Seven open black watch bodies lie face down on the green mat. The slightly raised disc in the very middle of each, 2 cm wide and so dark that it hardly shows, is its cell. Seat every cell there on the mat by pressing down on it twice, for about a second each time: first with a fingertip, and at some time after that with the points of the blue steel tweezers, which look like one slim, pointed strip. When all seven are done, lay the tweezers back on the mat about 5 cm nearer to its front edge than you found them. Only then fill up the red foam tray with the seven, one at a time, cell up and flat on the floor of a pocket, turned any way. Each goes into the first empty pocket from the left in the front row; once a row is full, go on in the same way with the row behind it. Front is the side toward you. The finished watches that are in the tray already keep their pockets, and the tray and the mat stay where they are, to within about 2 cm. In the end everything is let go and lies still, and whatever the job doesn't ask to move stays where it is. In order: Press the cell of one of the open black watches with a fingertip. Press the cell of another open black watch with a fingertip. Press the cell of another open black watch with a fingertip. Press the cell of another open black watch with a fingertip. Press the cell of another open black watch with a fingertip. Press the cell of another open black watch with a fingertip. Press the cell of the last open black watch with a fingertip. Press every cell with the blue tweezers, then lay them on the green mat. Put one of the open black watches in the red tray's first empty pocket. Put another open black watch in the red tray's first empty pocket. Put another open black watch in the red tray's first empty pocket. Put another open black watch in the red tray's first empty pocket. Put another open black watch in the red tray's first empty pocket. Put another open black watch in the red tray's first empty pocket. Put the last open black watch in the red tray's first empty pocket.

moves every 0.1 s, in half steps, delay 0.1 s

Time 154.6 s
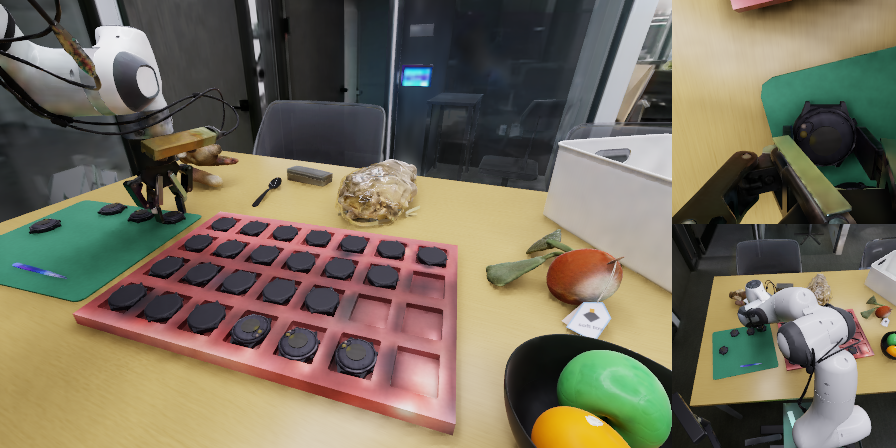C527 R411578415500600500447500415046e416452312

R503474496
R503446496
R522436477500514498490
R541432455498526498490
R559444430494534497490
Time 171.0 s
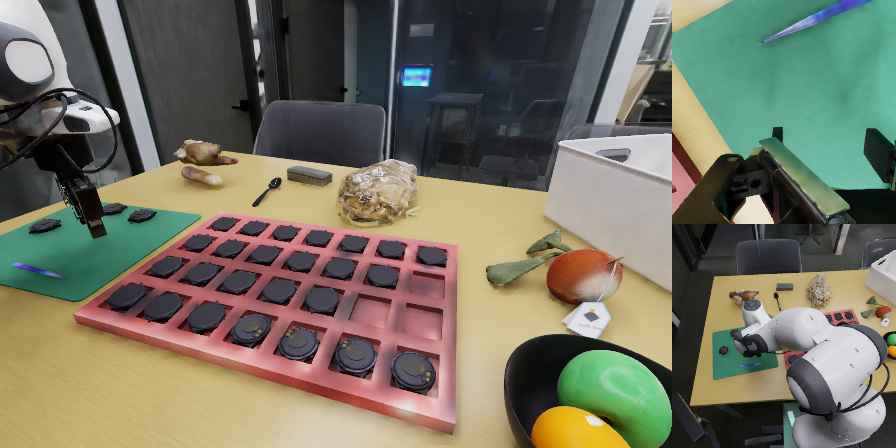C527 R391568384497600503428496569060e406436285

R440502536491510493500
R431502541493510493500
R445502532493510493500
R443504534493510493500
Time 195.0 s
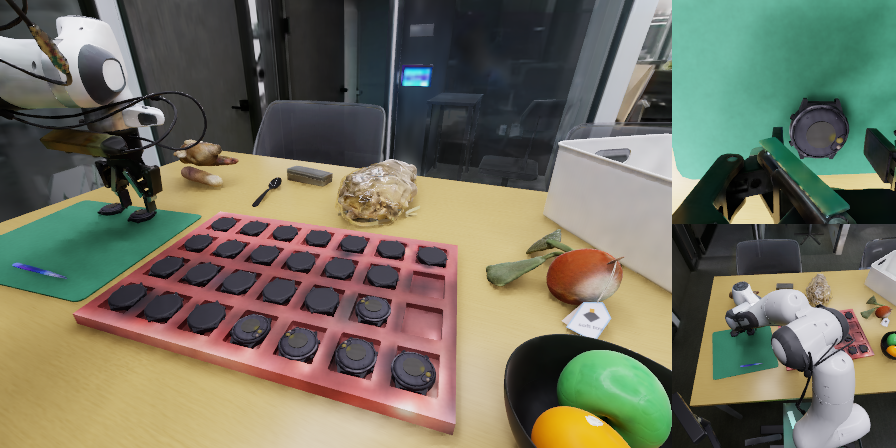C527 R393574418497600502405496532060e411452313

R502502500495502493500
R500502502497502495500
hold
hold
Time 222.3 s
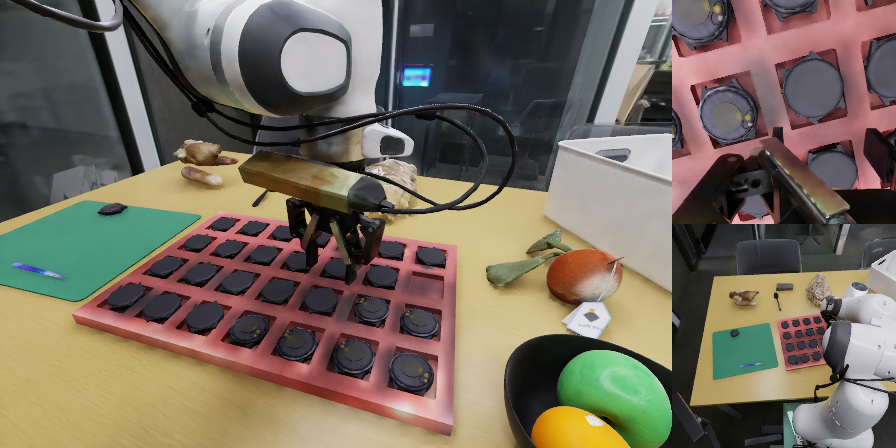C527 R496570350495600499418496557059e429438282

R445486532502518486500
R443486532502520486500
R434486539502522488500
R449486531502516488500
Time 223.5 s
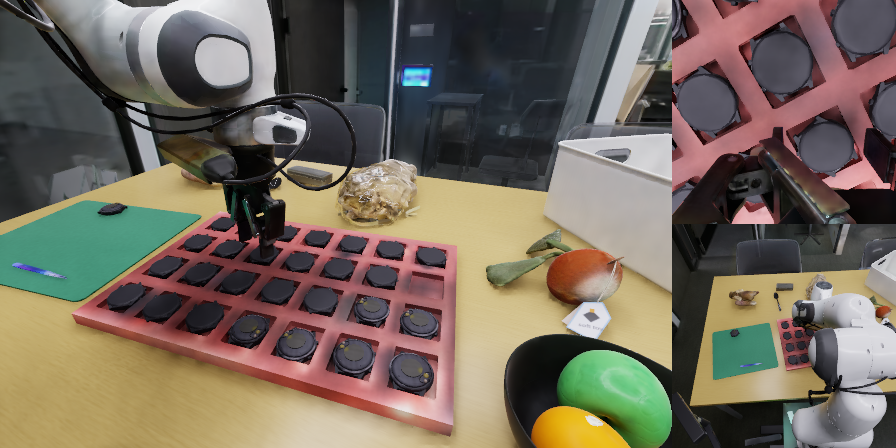C527 R465570369495600498434499575059e421437284

R448488535504518488500
R446490537504518488500
R439490546504522488500
R454490538504516488500
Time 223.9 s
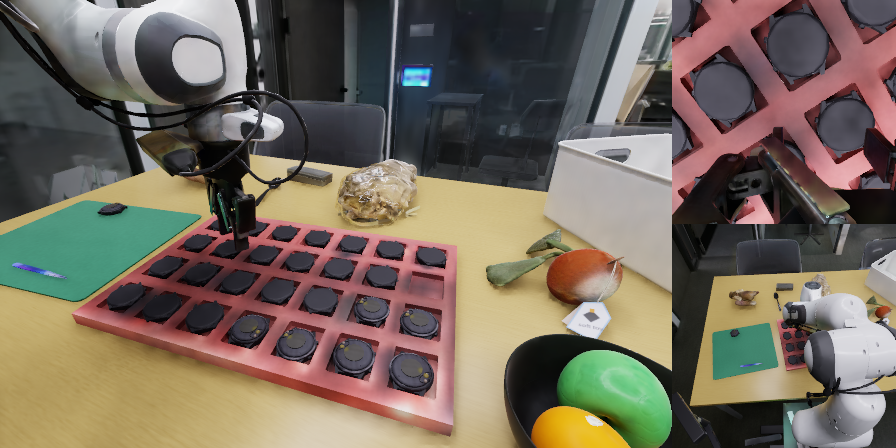C527 R455570374495600497440499580059e419437285

R451490543506518489500
R450492549506520489500
R443492556506522489500
R456494550505516491500
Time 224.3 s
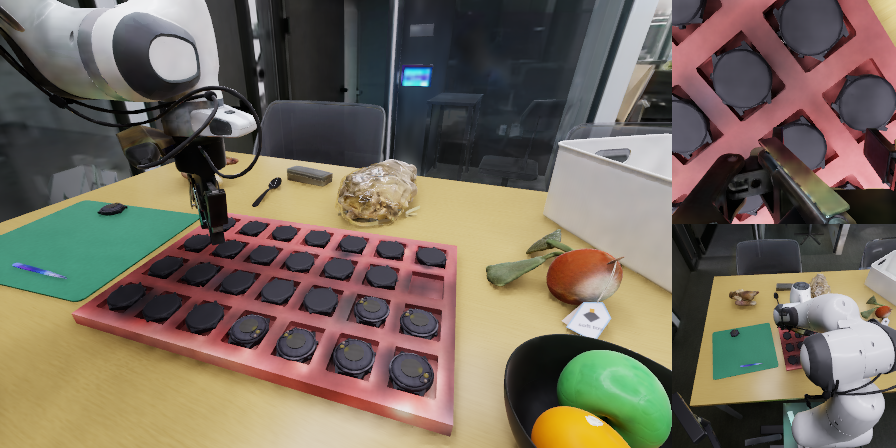C527 R445569379496600497447500585059e417437287

R452498554505516491500
R450498555503518490500
R440498562503522490500
R454498552503518492500
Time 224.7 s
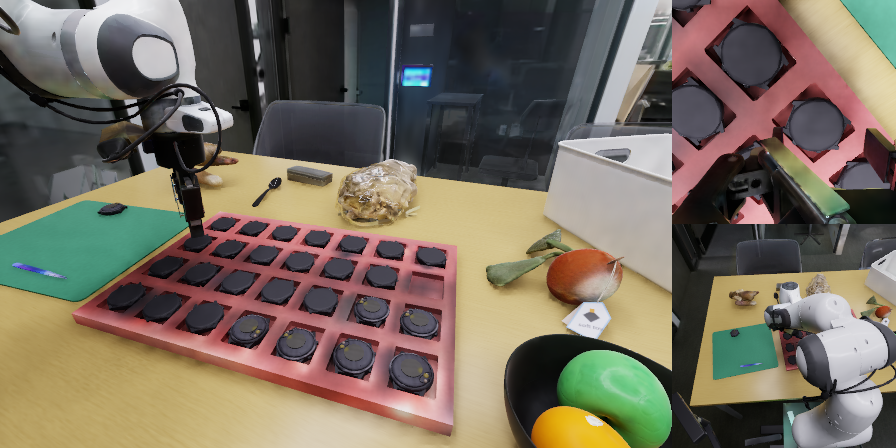C527 R435569385497600498454500589059e416438289

R452498554503518492500
R450498553503520492500
R441496558501522492500
R452496550501516492500
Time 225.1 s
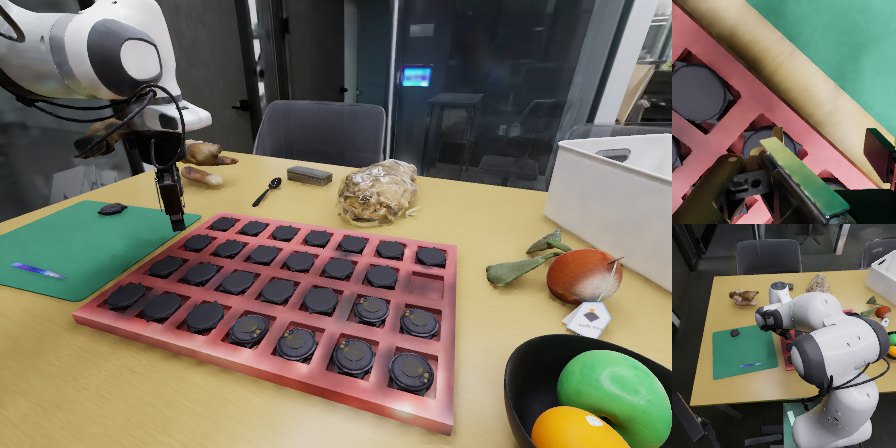C527 R425569392497600499462500592059e414439293

R448496551501516492500
R448498553501518492500
R439496558501522492500
R453496548499518492500
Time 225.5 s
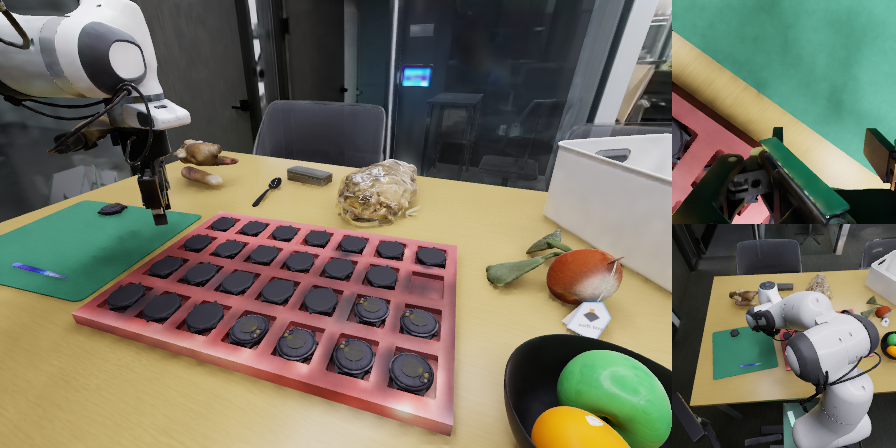C527 R415569398497600499469500595059e413441297

R448498549499518492500
R446498553501520492500
R439498560501522492500
R452498550501518492500
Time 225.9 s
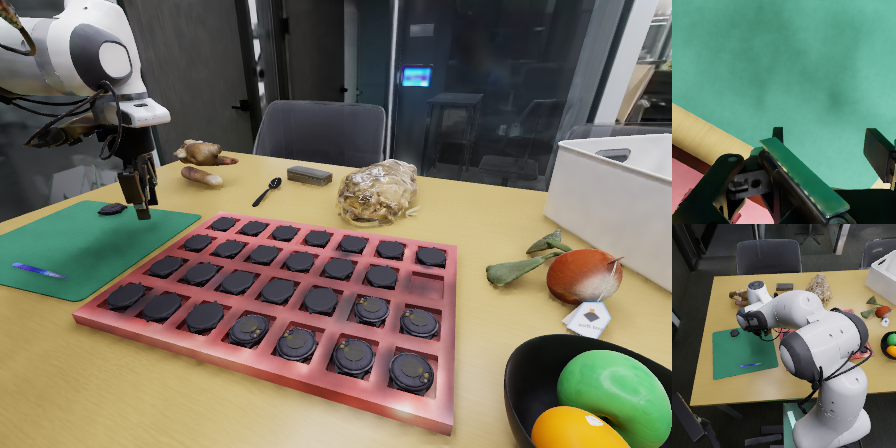C527 R406569404497600499477500597059e411444301

R448498551501518492500
R446498555501518490500
R437498562501522490500
R450498551501518490500
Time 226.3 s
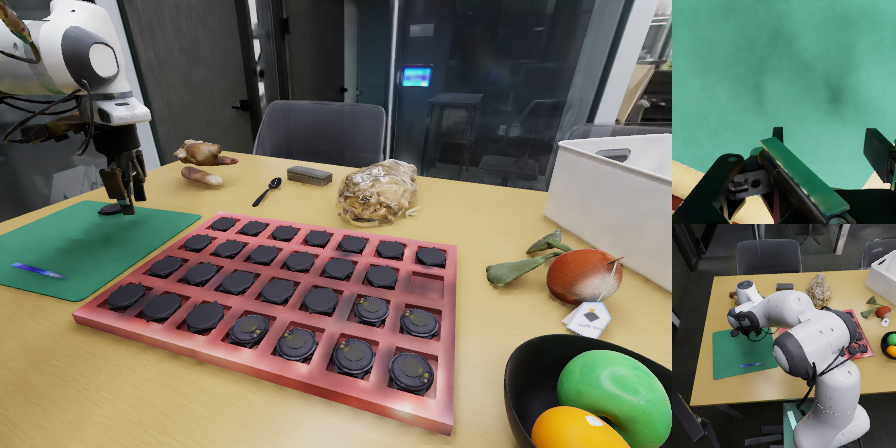C527 R396569410497600499485501599059e409447306

R448504553501518492500
R449510557501518492500
R447514561501520490500
R456512554501518490500
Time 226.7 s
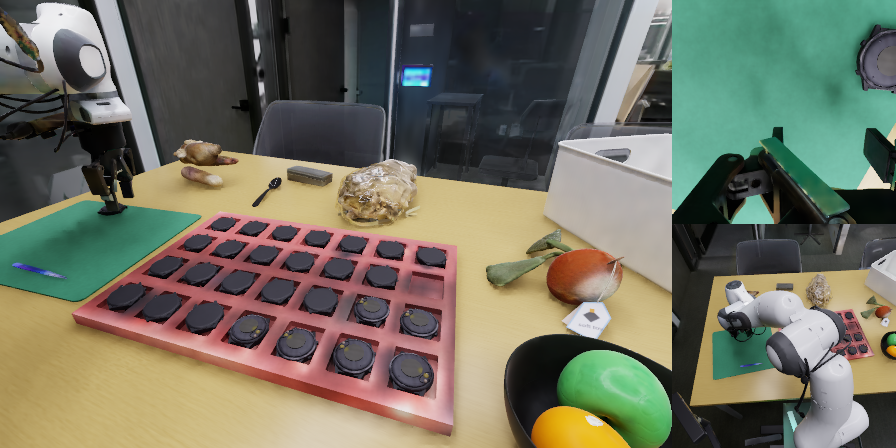C527 R386570416496600498493501600059e406450311

R460512551503512490500
R469510546503508490500
R476506543504506488500
R482504540504504488500
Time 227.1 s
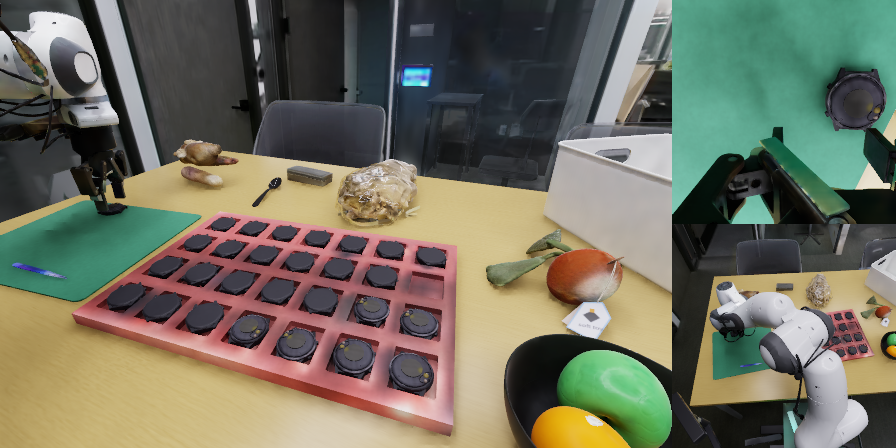C527 R377572421496600498498502600059e404455316

R491502533504504488500
R496502530504504488500
R498504526504504488500
R499504524504502488500
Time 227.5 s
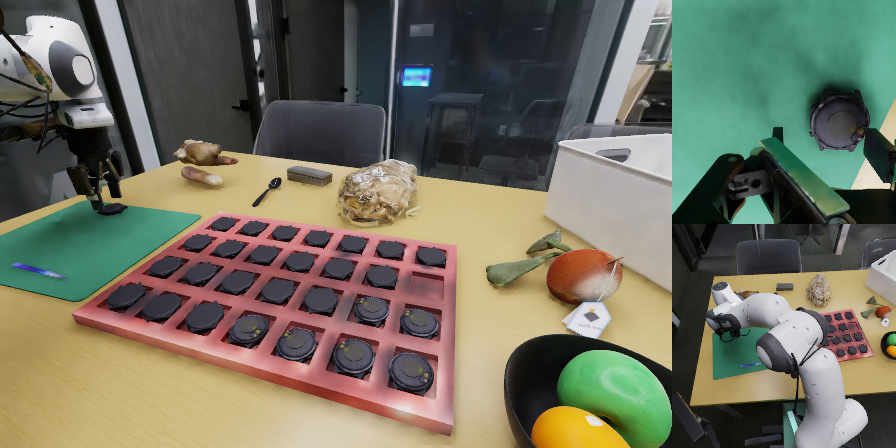C527 R374573424496600498499502600059e402458319

R499504524504502488500
R499508522504502488500
R501510520504504488500
R505506519504504488500
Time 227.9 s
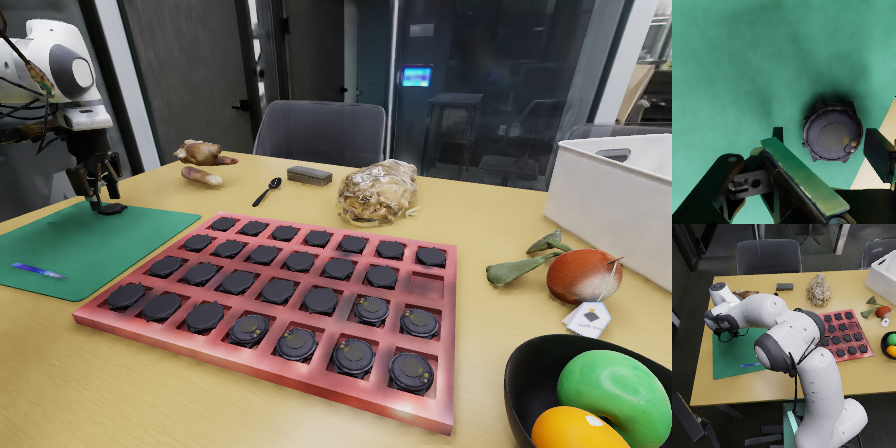C527 R371575425496600497498503600059e401460321

R510502516506504489500
R512498516506502489500
R512496514506502489500
R512494514506502489500
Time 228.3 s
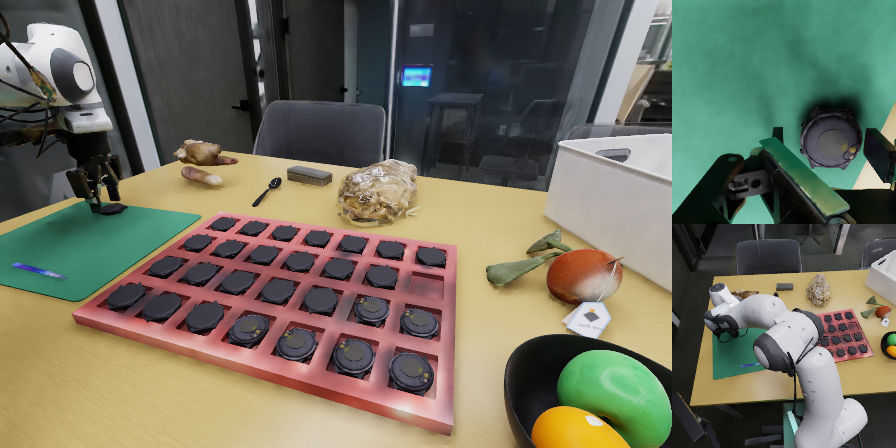C527 R371576426496600497499503600059e401461322

R512496514506502489500
R508496511505502493500
R503498507503502494500
R501498504
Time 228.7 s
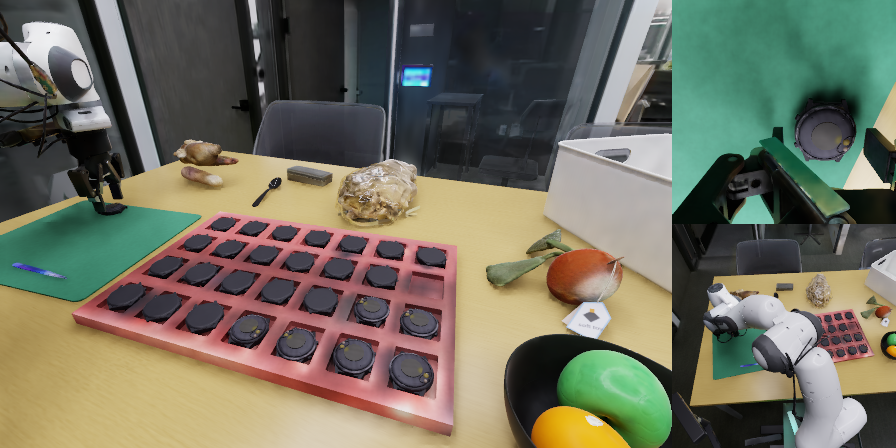C527 R372575427500600499499501600059e400461321

hold
hold
hold
hold
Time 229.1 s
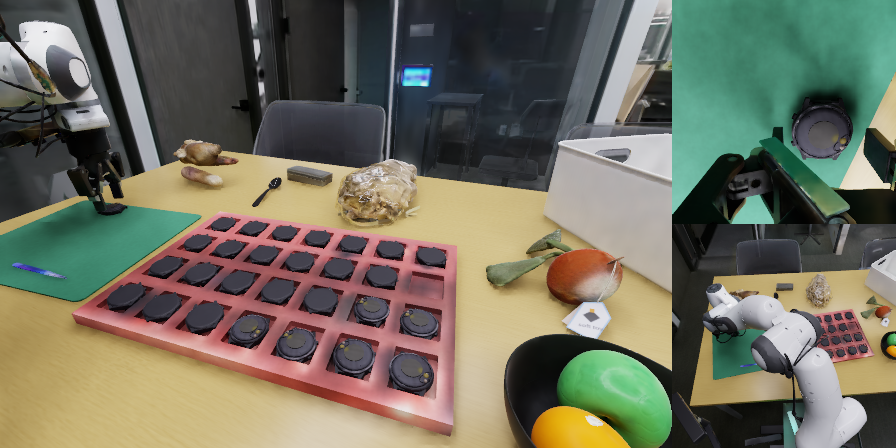C527 R372575428501600499500501600059e399461322

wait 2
R498514502
R495526503
R495526503
R497520506
R497512508
R497504510
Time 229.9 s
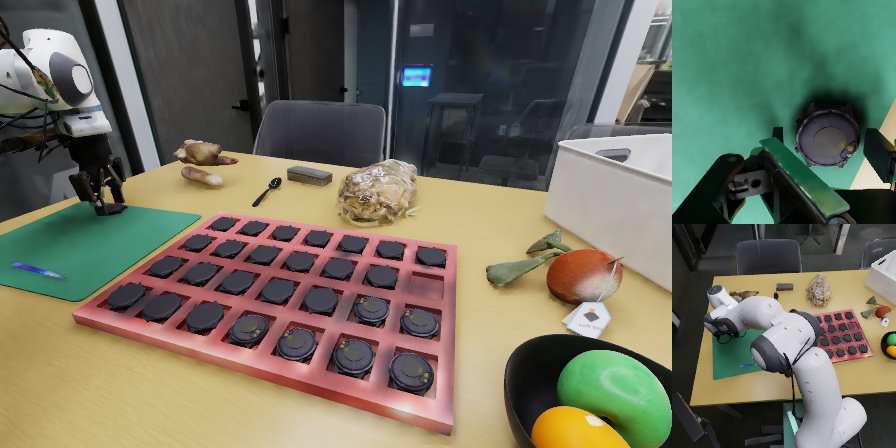C527 R372578427501600498500502600059e399462322

R497500510
R497500508
R497502506502500502460
R497504504502500502460
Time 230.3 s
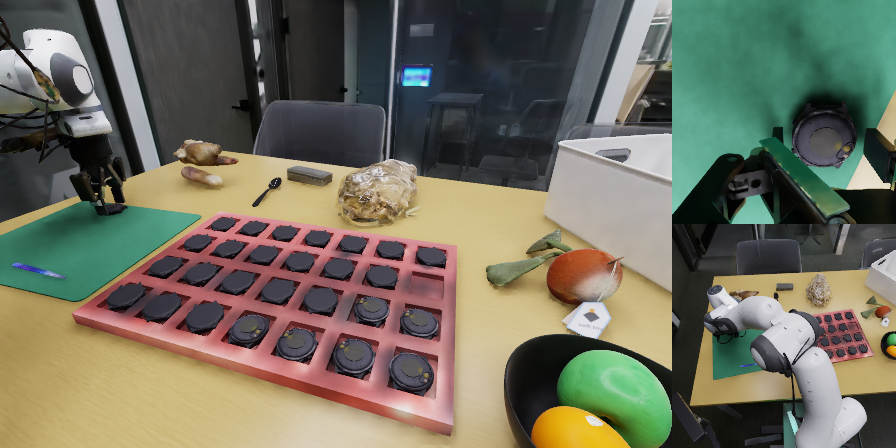C527 R372578428501600499500501600058e399462323

R500504502502500502460
R500502500500500502460
R500502500500500502460
R500502500500500502460
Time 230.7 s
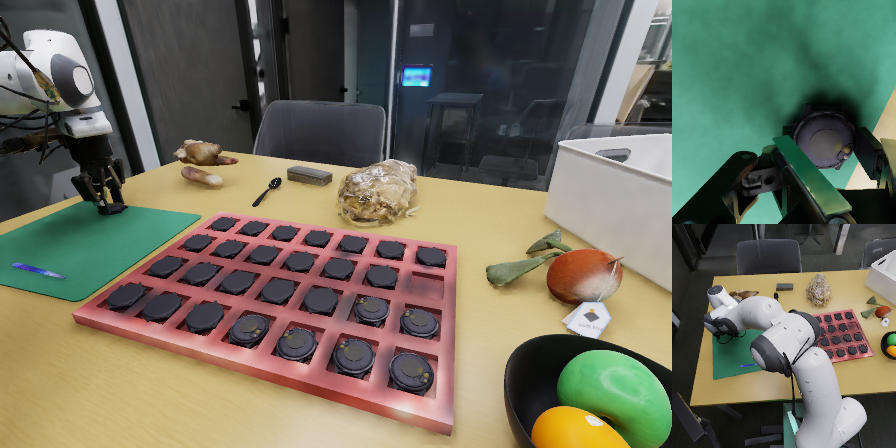C527 R372578428501600499500501600046e399462323

R500502500500500502460
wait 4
R500474500
R500446500
R522438487500490500490
R545434470498480500490
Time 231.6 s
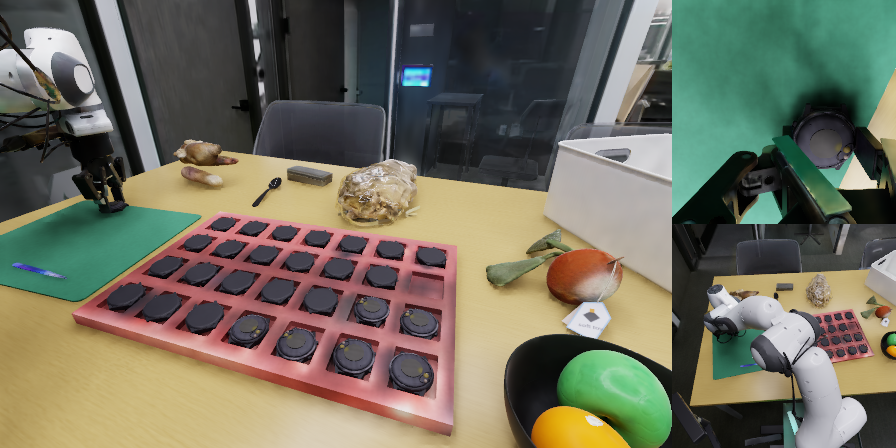C527 R372577430500600501500499600046e400462322

R568444447494476499490
R585456429492476499490
R589464418490476499490
R562470424492482501490
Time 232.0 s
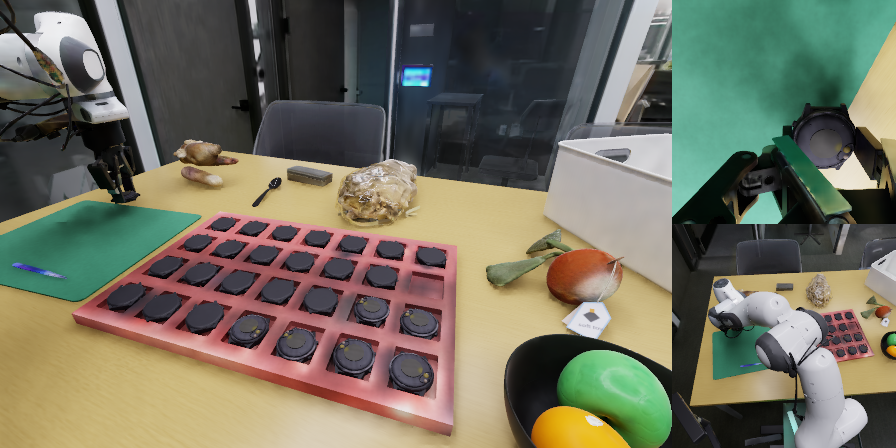C527 R383571429501600502490498599046e403458319

R555474425494482501490
R555476425494480501490
R566480423496478501490
R550480434498484502490
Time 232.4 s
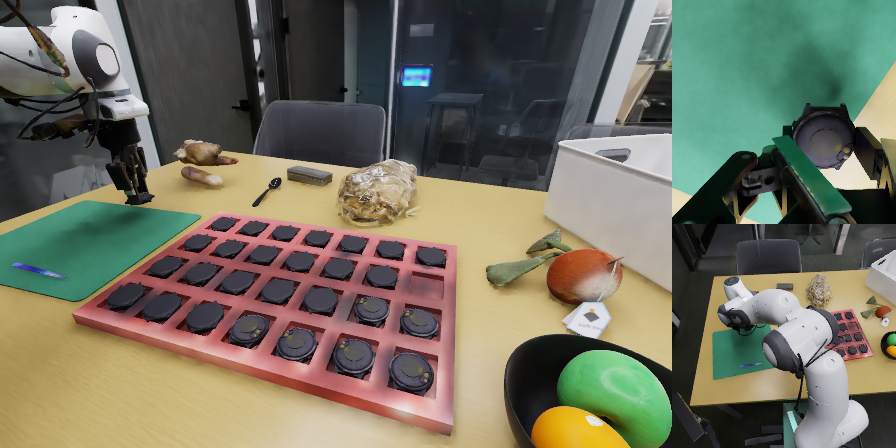C527 R394570422502600499481501598046e407454315

R556480433498484502490
R558480432498482502490
R567482429498478502490
R551482439498484502490
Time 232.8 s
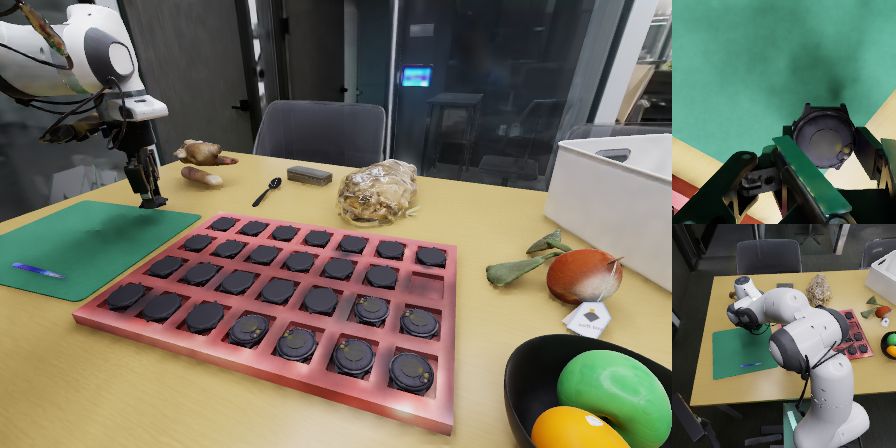C527 R404570417502600499473502596046e410450311

R558480438498484502490
R560480436498482502490
R568480433498480502490
R555482441498484500490
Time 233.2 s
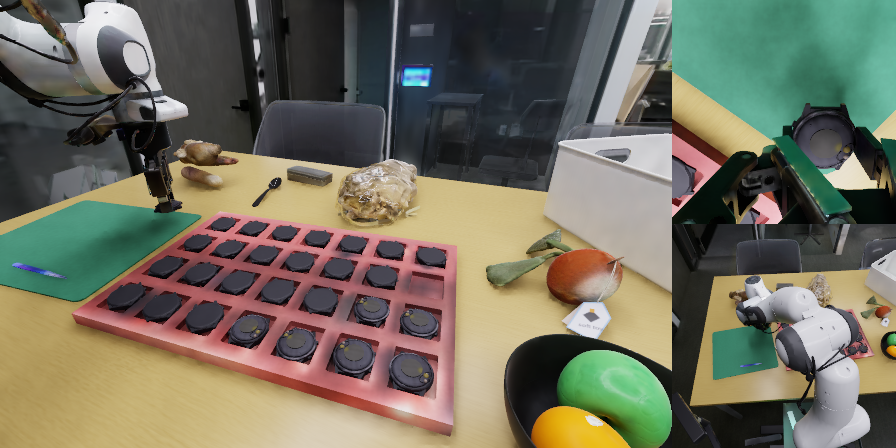C527 R414570411502600498465503594046e413448307

R557482440500484500490
R560482438500482500490
R570482433498478500490
R555482441498484500490
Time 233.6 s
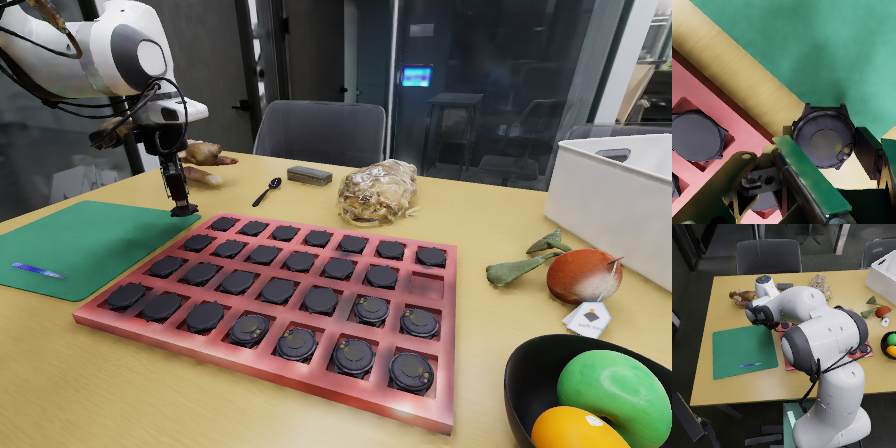C527 R424570406503600498458503591046e415446304

R559480440498484500490
R559482440500482502490
R568482435500478502490
R552482445500484502490
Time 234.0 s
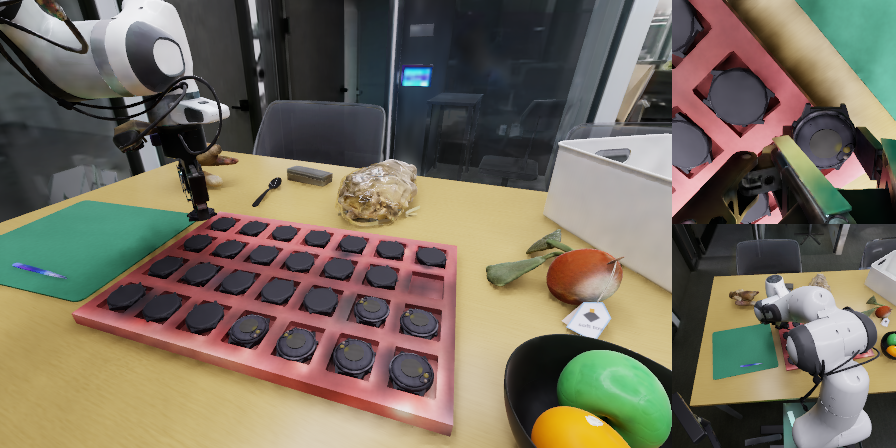C527 R435570401504600497450504587046e417444301

R555482443500484500490
R557482442500482500490
R566482437498480500490
R550482445498484500490
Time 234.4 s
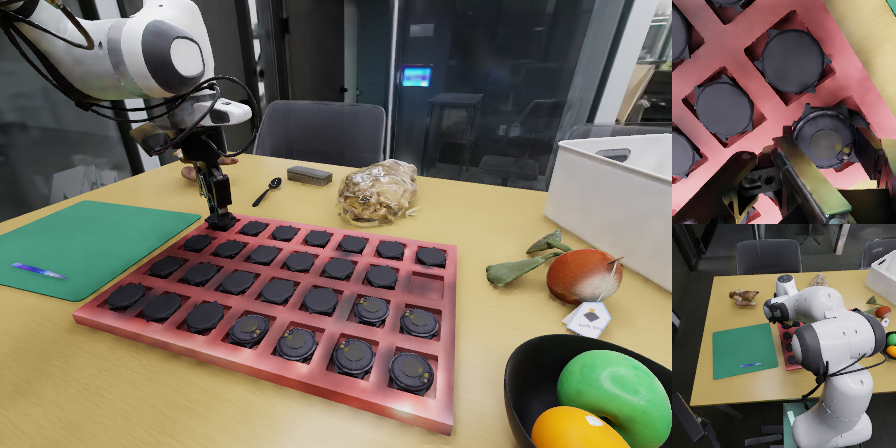C527 R446570395504600497444505582046e419443298

R554482445498484500490
R556482446500480500490
R567484441500478500490
R552484447500484500490
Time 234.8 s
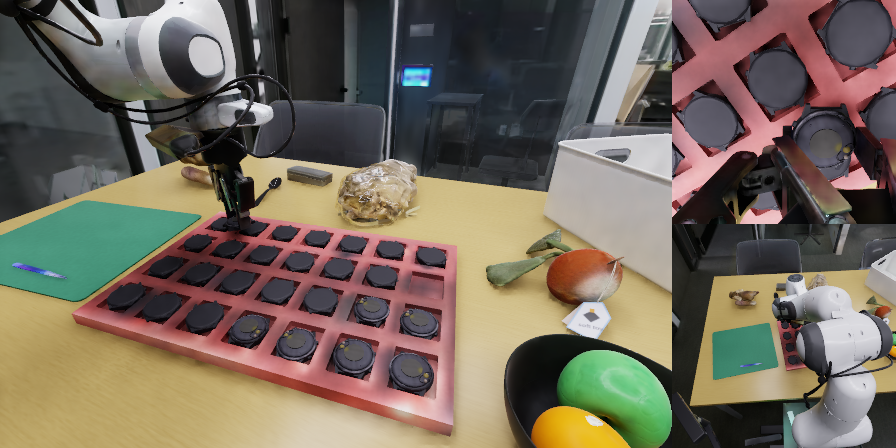C527 R456570390504600497437506577046e421442296

R554484445500484500490
R556484446500482500490
R565482443498478500490
R550482451498484500490
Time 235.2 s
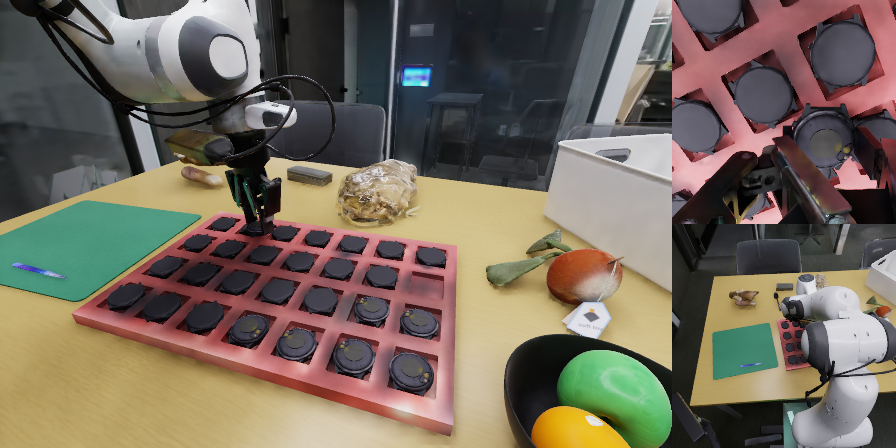C527 R467570384505600497431506572046e423442294

R552482449500482500490
R556484449500482500490
R565484445500478500490
R549484453500484500490
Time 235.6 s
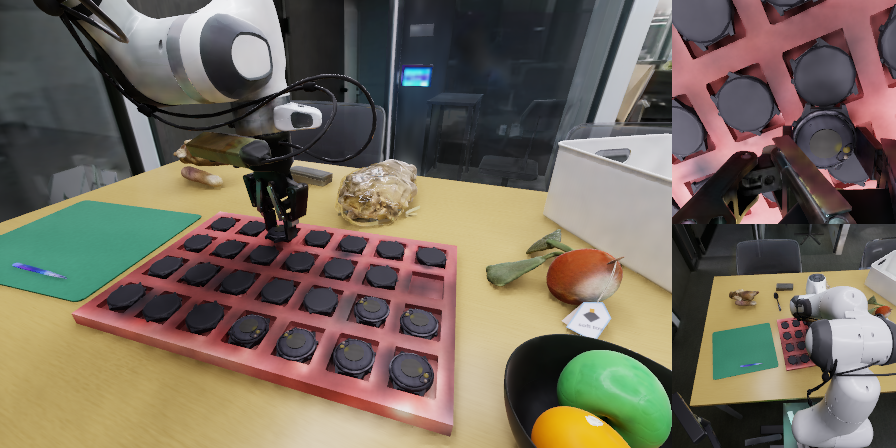C527 R477570379506600496425507566046e426441292

R552484451500482500490
R554484451498482500490
R564484449498478500490
R550484459500484500490
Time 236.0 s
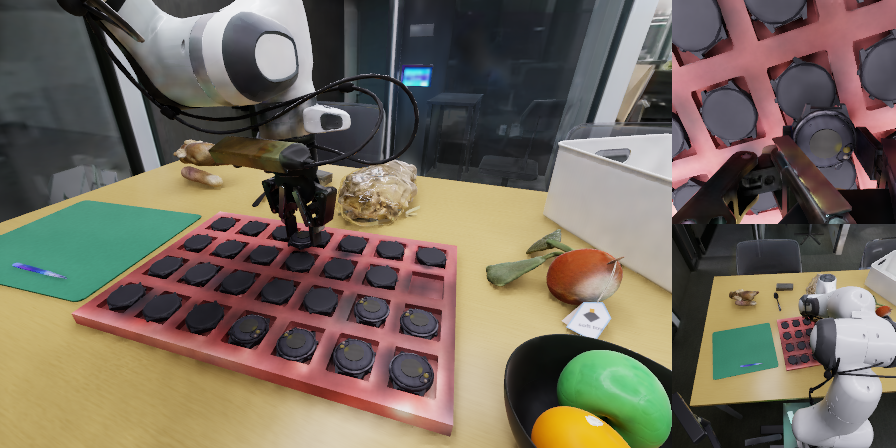C527 R487570373506600496420507559046e428441291

R556484460500484500490
R560484460500482500490
R571484460500478500490
R555486470500484502490
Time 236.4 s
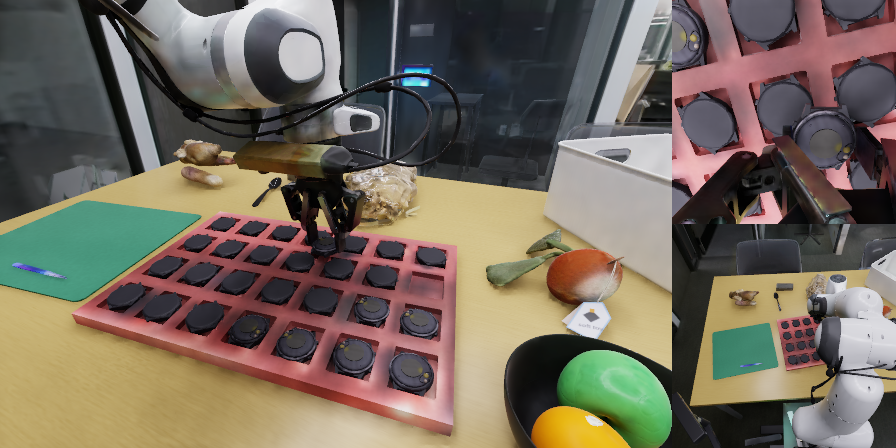C527 R497569367507600496415508553046e430442289

R559488468500484502490
R563492469498482502490
R574492464498478502490
R559492472498484502490
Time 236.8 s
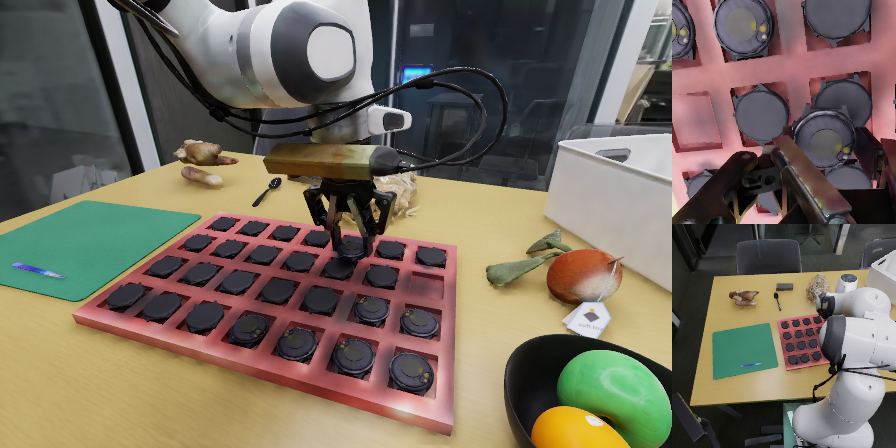C527 R507568361508600497411509545046e433442288

R561492470498484502490
R563492471500482502490
R569490470500480502490
R558490474499484504490
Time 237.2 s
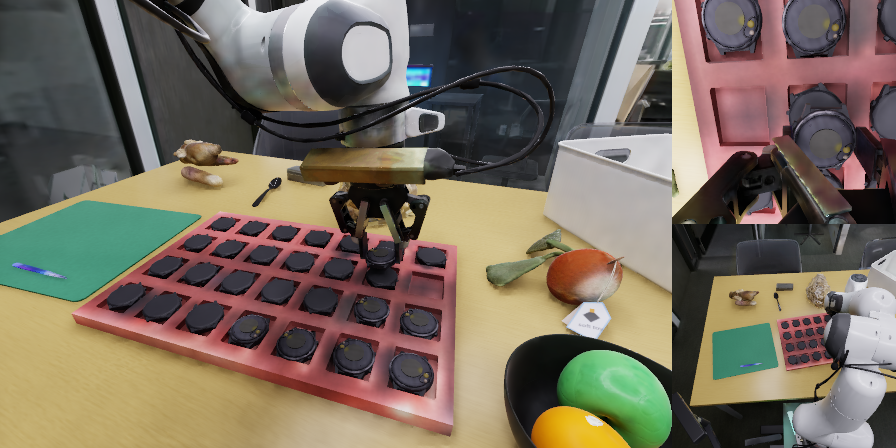C527 R518568356509600497408510538046e436444288

R552494475499490504490
R543498482497494504490
R535500485
R528500486
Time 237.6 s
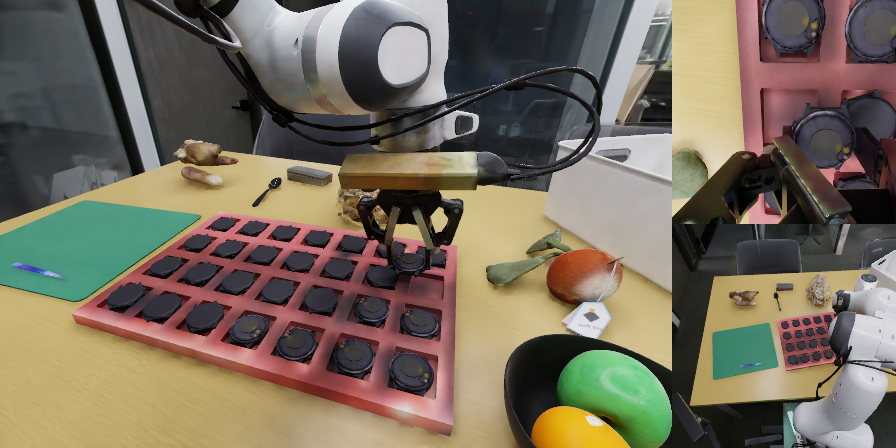C527 R527568352510599497406510534046e440445288

R518498490
R514498490
R511498492
R509498491
